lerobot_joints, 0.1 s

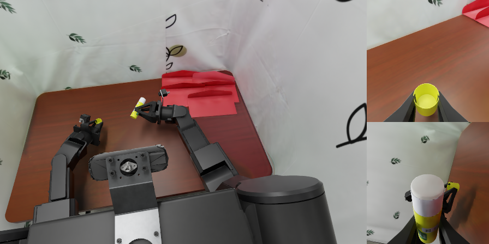R joints -25 -1 15 -57 -93 20 61, 502 40 132, 26 96 6, 22 0 -98, 24. L joints 10 -14 3 80 3 -32 -17, 517 217 63, 85 -38 -36, -45 -88 -14, 24. Camera -17 -46 818, 53 -10 -84, -18 -98 0
{"right_j1.pos": -25.2, "right_j2.pos": -0.8, "right_j3.pos": 15.0, "right_j4.pos": -57.4, "right_j5.pos": -92.8, "right_j6.pos": 20.5, "right_j7.pos": 61.1, "right_grip.pos": 24, "left_j1.pos": 10.0, "left_j2.pos": -13.5, "left_j3.pos": 3.3, "left_j4.pos": 79.5, "left_j5.pos": 3.1, "left_j6.pos": -31.9, "left_j7.pos": -16.6, "left_grip.pos": 24}

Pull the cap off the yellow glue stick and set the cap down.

{"right_j1.pos": -25.2, "right_j2.pos": -1.5, "right_j3.pos": 15.1, "right_j4.pos": -57.3, "right_j5.pos": -93.1, "right_j6.pos": 20.3, "right_j7.pos": 61.0, "right_grip.pos": 0, "left_j1.pos": 9.1, "left_j2.pos": -10.9, "left_j3.pos": 7.1, "left_j4.pos": 79.2, "left_j5.pos": 7.3, "left_j6.pos": -30.0, "left_j7.pos": -24.0, "left_grip.pos": 0}
